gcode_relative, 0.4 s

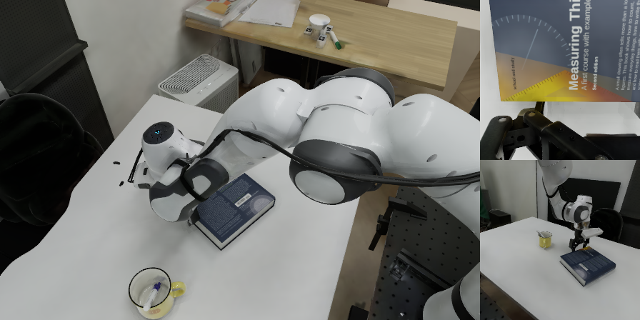R 689 -81 20, 0 -6 -100, -92 39 -2, 89. Camera 297 411 962, 26 -60 -76, -92 -40 0

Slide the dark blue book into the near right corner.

G91 G1 X-10.7 Y-52.4 Z1.0 A-1.5 B0.8 C-8.1 S88.6
